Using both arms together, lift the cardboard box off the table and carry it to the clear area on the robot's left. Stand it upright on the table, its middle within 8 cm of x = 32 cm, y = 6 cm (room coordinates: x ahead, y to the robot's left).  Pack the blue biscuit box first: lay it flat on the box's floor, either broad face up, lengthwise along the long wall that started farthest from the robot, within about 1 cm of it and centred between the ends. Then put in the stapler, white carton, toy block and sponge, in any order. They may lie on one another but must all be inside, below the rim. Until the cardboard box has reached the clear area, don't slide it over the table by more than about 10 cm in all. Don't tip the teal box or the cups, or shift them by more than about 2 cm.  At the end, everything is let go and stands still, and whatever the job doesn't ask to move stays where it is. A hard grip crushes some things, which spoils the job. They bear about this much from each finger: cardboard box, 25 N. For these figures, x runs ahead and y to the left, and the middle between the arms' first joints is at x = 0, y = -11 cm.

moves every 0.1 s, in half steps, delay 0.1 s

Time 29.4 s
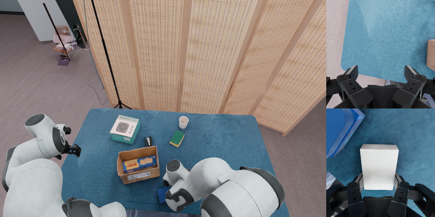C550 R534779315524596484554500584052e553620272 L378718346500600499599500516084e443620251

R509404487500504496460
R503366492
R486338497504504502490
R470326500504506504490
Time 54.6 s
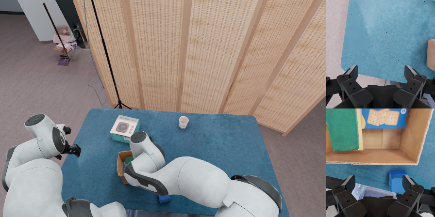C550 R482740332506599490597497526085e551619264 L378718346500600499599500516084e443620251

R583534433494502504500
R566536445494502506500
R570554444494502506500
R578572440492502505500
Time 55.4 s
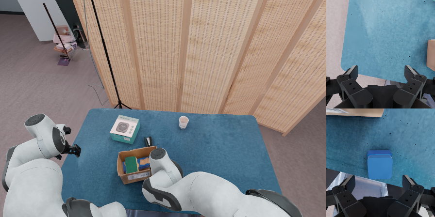C550 R504755317509598483596496527085e556618256 L378718346500600499599500516084e443620251

R505506490501504508500
R502500494501504508500
R502500494500504506500
R503500492500504506500
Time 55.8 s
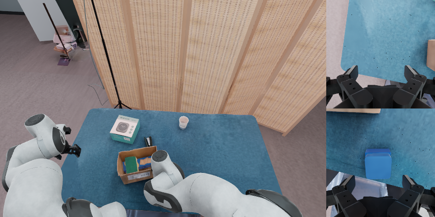C550 R505757316508598483596497527085e556618256 L378718346500600499599500516084e443620251

R505500492
R505500492
R504498494
R500498496
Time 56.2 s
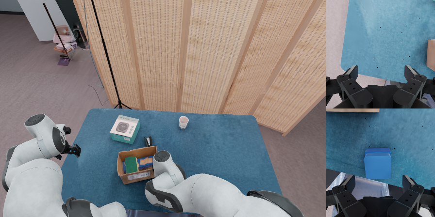C550 R505757315506598483597499525085e557618255 L378718346500600499599500516084e443620251

R496498498
R496500498
hold
hold
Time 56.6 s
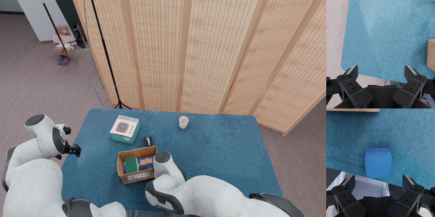C550 R505757315505599484597499526085e558618254 L379718346500600499599500516084e443620251

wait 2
R496530500
R494560500498498500500
R492584501
R490602499494498498500
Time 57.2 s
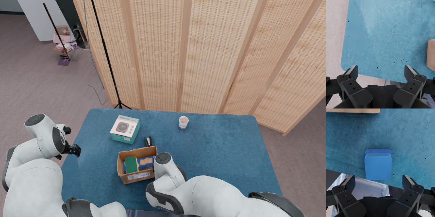C550 R505759315504599486597499526085e557618256 L379718346500600499599500516084e443620251

R488592501494498496500
R486578503494498496500
R488552503494498496500
R488528505
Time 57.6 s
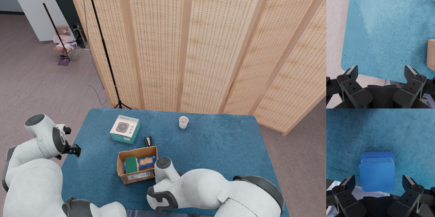C550 R506771314505599484597499525085e551619266 L379718346500600499599500516084e443620251

R487512507498496498460
R487506509498496498460
R489504507498496498460
R490504505498496498460
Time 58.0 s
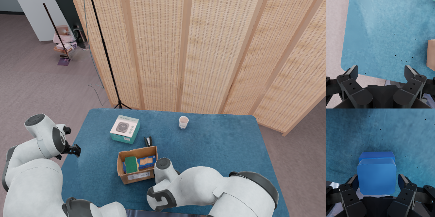C550 R506772314505599484597499525056e549620268 L379718346500600499599500516084e443620251

R492504505498496498460
R494504502498496498460
R498476498498496498460
R502450496
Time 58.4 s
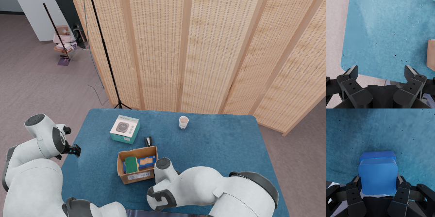C550 R506772314505599484597499525056e550619266 L379718346500600499599500516084e443620251

R496404502
R489364513
R478332532
R471318544502500502490
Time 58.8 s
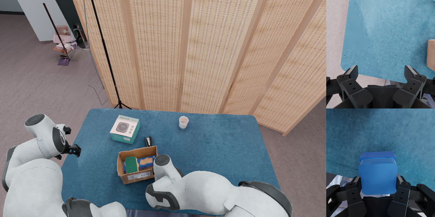C550 R504759315506598482597499526056e556618257 L379718346500600499599500516084e443620251

R470314555
R469318561
R460336579498502496490
R452354600497504492490
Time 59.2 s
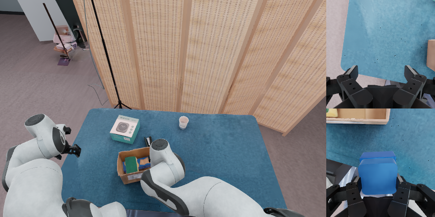C550 R498731321501599484596503526056e563619246 L379718346500600499599500516084e443620251

R441402623497504490490
R433444642497506488490
R440490631495506484490
R451522616493504483490
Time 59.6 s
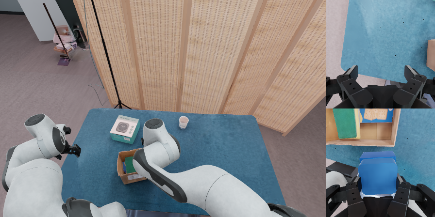C550 R489715334498599486597505525056e561618250 L379718346500600499599500516084e443620251

R456536606493504483490
R458536602495504484490
R451538612497504486490
R443544623499506488490
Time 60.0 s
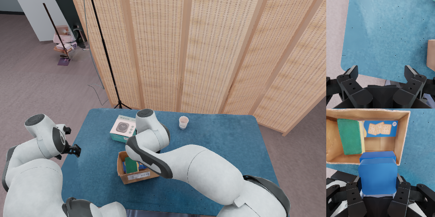C550 R481719346500599483597504524056e552619266 L379718346500600499599500516084e443620251

R458550604499504488490
R472554580499504488490
R488544557501504490490
R499526540501502490490
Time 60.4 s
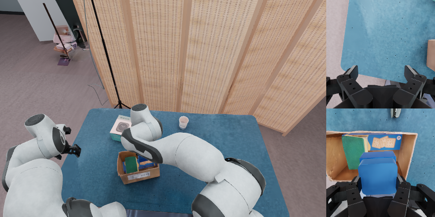C550 R474726357501598481597503523056e545623279 L379718346500600499599500516084e443620251

R506510532503502490490
R508500527505502490490
R508498527505502492490
R510500525503502490490
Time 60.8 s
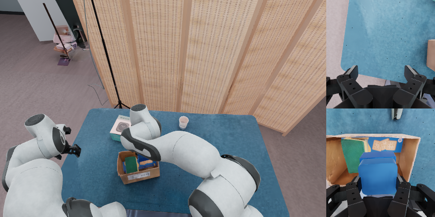C550 R474727358501598481597503522056e544624281 L379718346500600499599500516084e443620251

R508502519501502492490
R503506512
R500508506
R498506502
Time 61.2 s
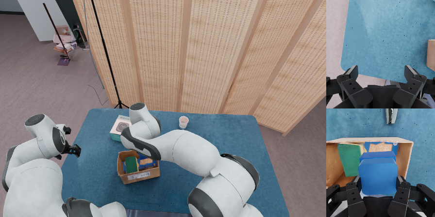C550 R475727361504599483598499521056e543624282 L379718346500600499599500516084e443620251

hold
hold
R500496496
R502496496
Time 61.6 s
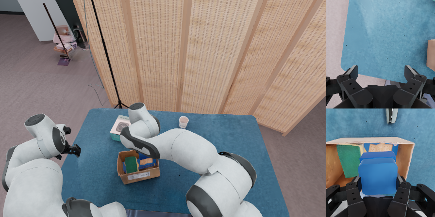C550 R475728361505598482598499521056e543625284 L379718346500600499599500516084e443620251

R502496496
R504498498
R504498498
R504498498
R504498498
R504522494
R501548492502498500490
R500584494
R496614500
R492632507
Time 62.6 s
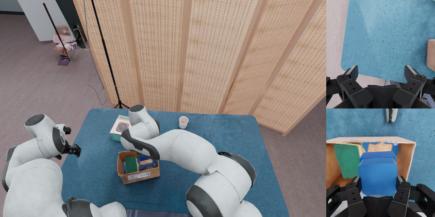C550 R475734361506598483598498522056e542626286 L379718346500600499599500516084e443620251

R491640511
R489626513
R489610513
R489582513
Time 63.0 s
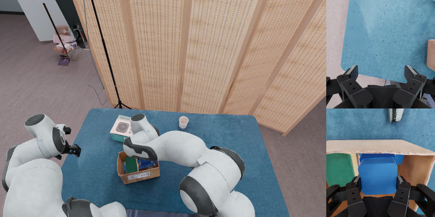C550 R475753361506598482597498523056e538630292 L379718346500600499599500516084e443620251

R491558511
R494532506502500502514
R498514504504500502512
R500506502504500504512
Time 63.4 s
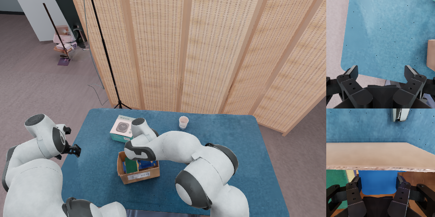C550 R474759361506598481597498523058e536633296 L379718346500600499599500516084e443620251

R500506502504500504509
R508478493
R515450485
R516406495
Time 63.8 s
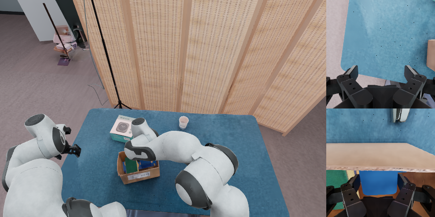C550 R474758362506598482597498523068e537632295 L379718346500600499599500516084e443620251

R516372501
R514368527506500504500
R508380552508500505500
R501424562506498506509
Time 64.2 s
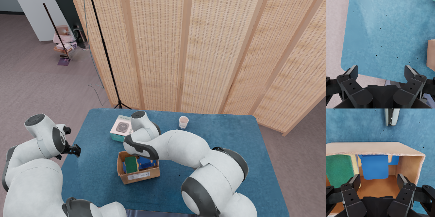C550 R476739365505599486598498521068e541628289 L379718346500600499599500516084e443620251

R497466564504498504509
R498506582506496504509
R498530602506494504500
R496564623508494503500
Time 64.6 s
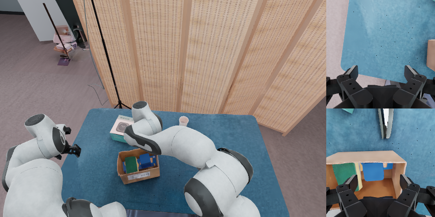C550 R477732375504599490598498520077e542628291 L379718346500600499599500516084e443620251

R493592637510494505500
R489598619510494505500
R487594595506494504500
R488588577506494504500
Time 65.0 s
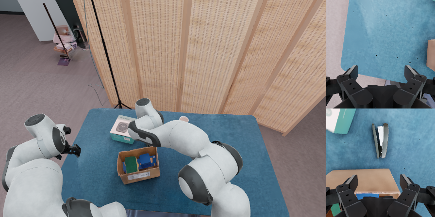C550 R478743390503600494598498520077e539635301 L379718346500600499599500516084e443620251

R488580571508494503500
R492592573510494503500
R494608577510494503500
R498602556508494503500
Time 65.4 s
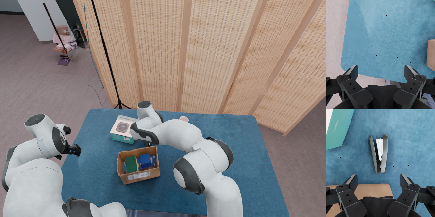C550 R478755398502600497598498520077e536642308 L379718346500600499599500516084e443620251

R501588538506494504500
R500558524504494502500
R499528518504494502500
R497508516504494502500
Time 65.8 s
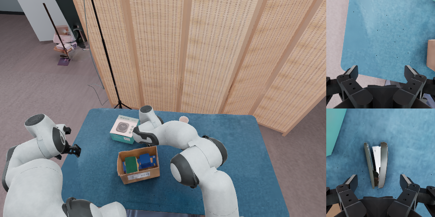C550 R478766401502600497598499520077e535647313 L379718346500600499599500516084e443620251

R497500518504494502500
R497502516504494502500
R499504512504494502500
R499508510
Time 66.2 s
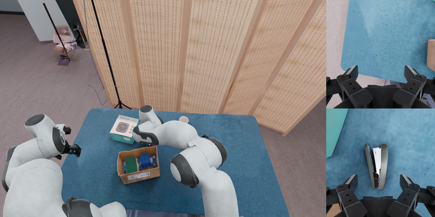C550 R478765402501600499598499522077e535647313 L379718346500600499599500516084e443620251

R499508508
R498508504
R498508500
R496506498
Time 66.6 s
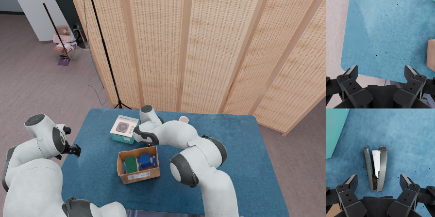C550 R478766403501600500597499523077e535648314 L379718346500600499599500516084e443620251

R496502498
hold
hold
hold
